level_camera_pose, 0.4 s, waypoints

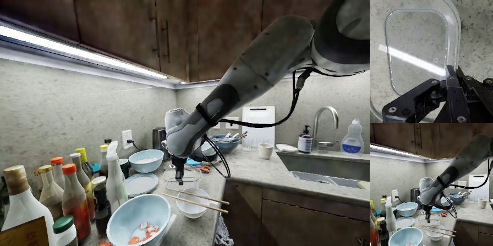R -35 362 542, 2 99 16, -6 16 -99, 5. Camera 571, -1 15 99, 100 5 0
R491590386502599516494516401005

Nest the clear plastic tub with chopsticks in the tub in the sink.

R495576388501599516494516401000
